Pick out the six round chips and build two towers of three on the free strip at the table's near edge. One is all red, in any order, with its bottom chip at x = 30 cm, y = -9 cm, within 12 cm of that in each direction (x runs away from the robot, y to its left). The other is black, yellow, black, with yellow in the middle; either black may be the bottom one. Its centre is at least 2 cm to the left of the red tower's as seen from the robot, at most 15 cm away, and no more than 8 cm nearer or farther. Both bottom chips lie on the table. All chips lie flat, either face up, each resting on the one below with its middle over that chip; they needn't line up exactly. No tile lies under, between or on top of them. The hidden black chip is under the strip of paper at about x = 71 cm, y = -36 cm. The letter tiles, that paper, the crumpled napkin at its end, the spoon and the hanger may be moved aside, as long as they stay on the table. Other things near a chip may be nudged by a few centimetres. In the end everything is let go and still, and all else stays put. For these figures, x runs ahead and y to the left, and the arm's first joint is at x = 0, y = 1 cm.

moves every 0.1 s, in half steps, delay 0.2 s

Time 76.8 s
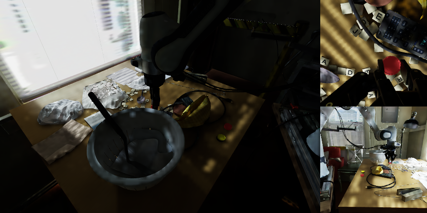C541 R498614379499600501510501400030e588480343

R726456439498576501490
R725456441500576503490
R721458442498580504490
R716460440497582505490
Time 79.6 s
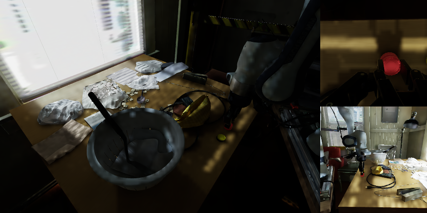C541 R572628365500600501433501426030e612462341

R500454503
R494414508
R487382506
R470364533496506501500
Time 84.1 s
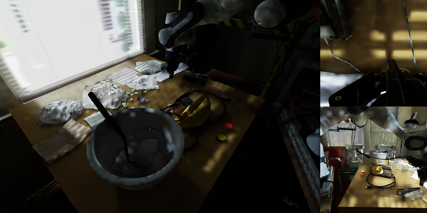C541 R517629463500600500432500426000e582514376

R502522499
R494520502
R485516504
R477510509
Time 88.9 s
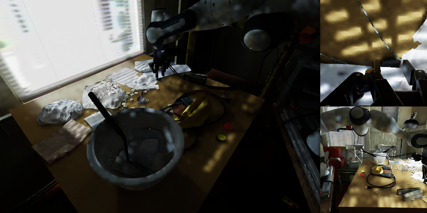C541 R501626463500600500415500447039e581529378

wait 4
R495510497500510500500
R492522496500522500500
R492526496500524500500
R490530498502520499500
R490526501502514499500
R488524505503510500500
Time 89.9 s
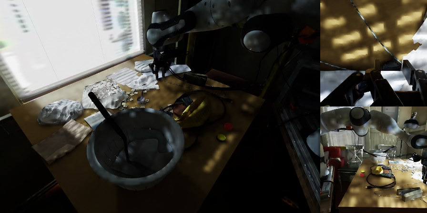C541 R501628462500600499412500453039e581530378

R488516505503506500500
R491510505503506500500
R490506506
R491504508
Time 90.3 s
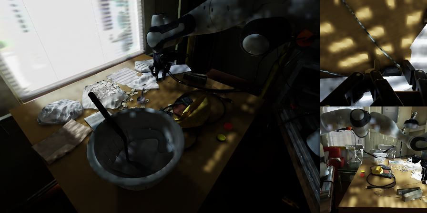C541 R501631461501600499411500455039e580532378

R491504508
R492506506
R492506506
R492506506
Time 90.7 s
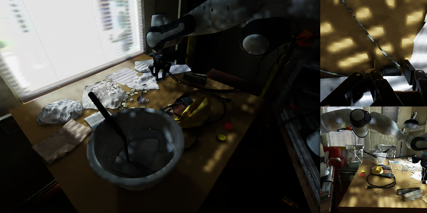C541 R501631461501600499410500456039e580532378

R495504507
R498504504
R501504504
R504504502
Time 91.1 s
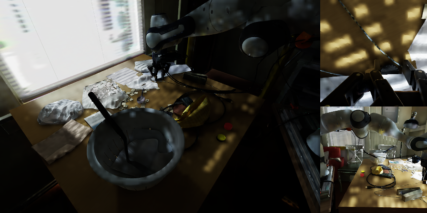C541 R499631461501600500410501457039e580533378

R504504502
R503502500
R504502499
R504502499
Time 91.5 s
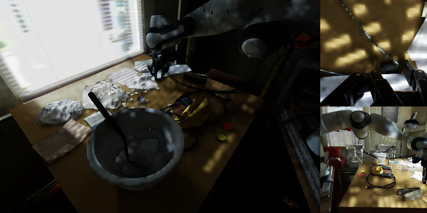C541 R499631462501600500410501457039e581534379

R504502499
R504502499
R504502499
R504502499
R503502497
R503502497500500500461
R503502497500498500461
R503502497500498500465
R503504497500498500471
R503504497500498500471
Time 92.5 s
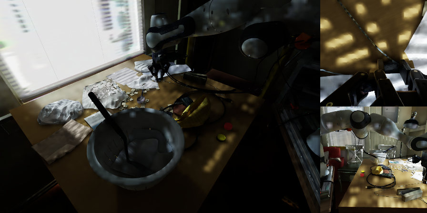C541 R499631462500600500410501457029e581534379

R503504497500498500471
R503504497
R503504497
R503504497
R503504497
R503504497
R503504497
R503504497
R503504497
R503504497
R503504497
R503504497
R509490482
R517476467
R519438460500496500490
R521400456499492498490
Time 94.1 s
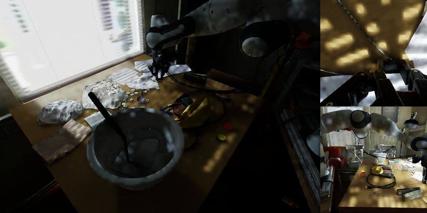C541 R500631462500600501409500458029e580532378

R533366433497486500490
R545344414498482501490
R570368372498480501490
R592402339498480501490
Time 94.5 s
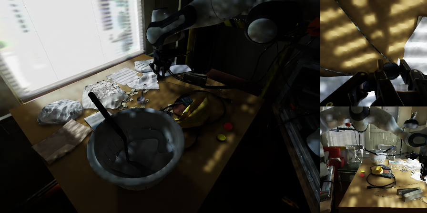C541 R502623457501600500410501456029e579519372

R615442308497480500490
R650484290493482495490
R680516282489484491490
R697532284488486489490
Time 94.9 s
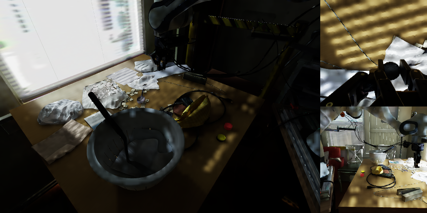C541 R503603442496600505416500446029e583494359

R692526290491486492490
R667500301493484498490
R634470311497484505490
R612452316498486510490
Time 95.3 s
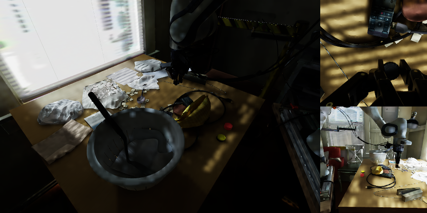C541 R525609413503600501420503440029e594476346

R602448320498486510490
R599450322496488511490
R596458325496488511490
R592464327496486511490
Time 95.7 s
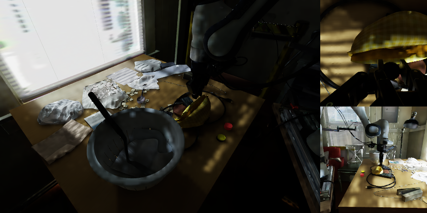C541 R543608387505600502427505432029e611463339

R583498344495490512490
R570530357495496512490
R547558397496500511490
R527578433499504508490
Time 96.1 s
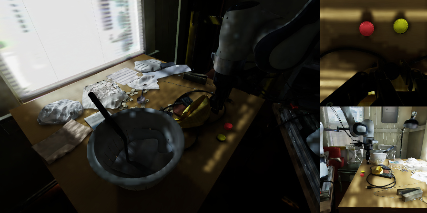C541 R558608362504600501433504426029e628457338

R507572465500506506490
R494566487
R486554502
R482544507
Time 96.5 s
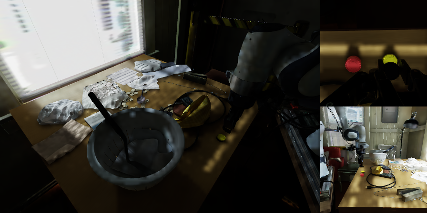C541 R565618349501600498432500426029e625457335

R478534511
R476528515
R473516518
R473508518
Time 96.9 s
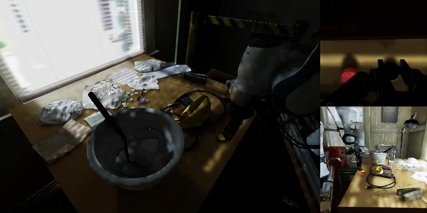C541 R567625347502600499433501426029e615461331

R472500516
R473496515
R472496513502502506490
R473496515
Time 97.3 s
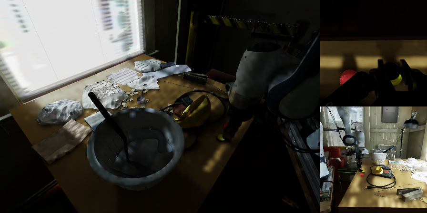C541 R567627347503600500433502426029e611462331

R478496511
R486498509
R494500505
R498500504
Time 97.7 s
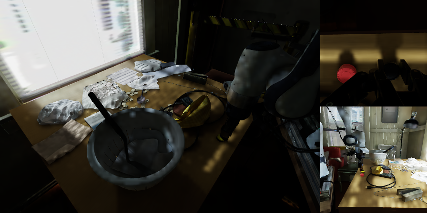C541 R564627348500600500432501426029e611462331

hold
hold
hold
hold
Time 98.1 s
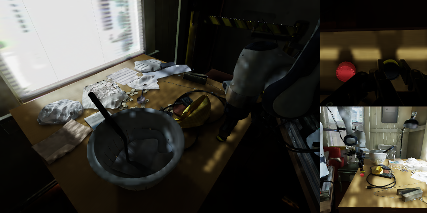C541 R563627349500600501432501427029e610462331

hold
hold
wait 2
R500500497500498500514
R500500497500498500512
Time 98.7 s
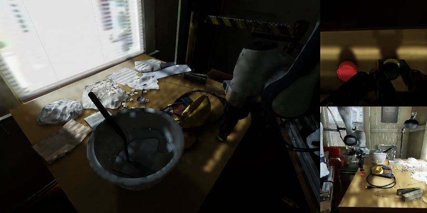C541 R563627349500600501432501427029e610462331

R502478499500500500512
R502456499500500500505
R505420503
R511390501494504500500
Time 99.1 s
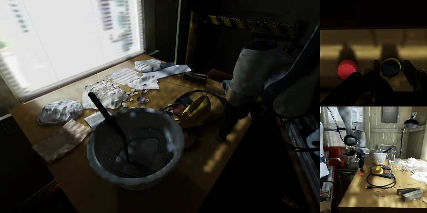C541 R563626350500600502433502426041e612462332

R518376500492506499500e707456584
R524370501491508502500
R521390498490508503500
R520414499493508504500
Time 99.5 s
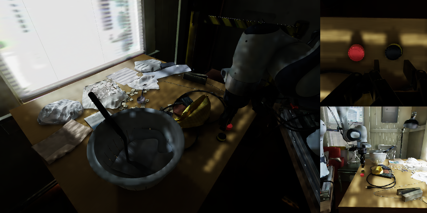C541 R562615354502600504435504424041e626457336

R520446499494508502500
R520472499498506501500
R517488499
R517494501500506497500
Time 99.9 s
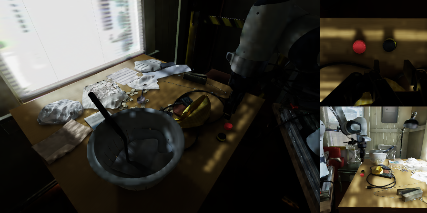C541 R563603354499600500434499425041e645455343

R514496501502506496500
R513494502502506496500
R508494504
R504494502
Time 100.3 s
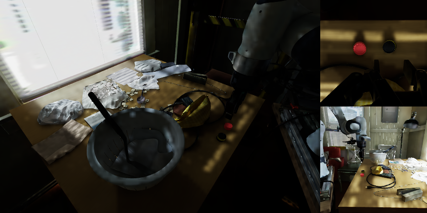C541 R564603353500600500433500425041e647456344

R503496500
hold
hold
hold
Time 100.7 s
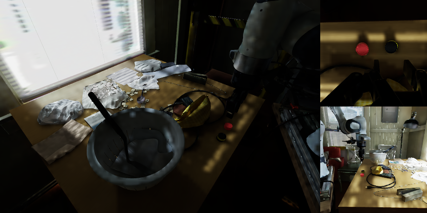C541 R565602354501600500432500427041e649456344

hold
hold
hold
hold
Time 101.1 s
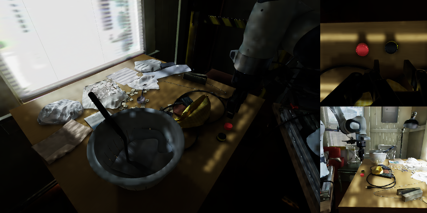C541 R565602354501600500432501427041e649456344

hold
hold
hold
hold
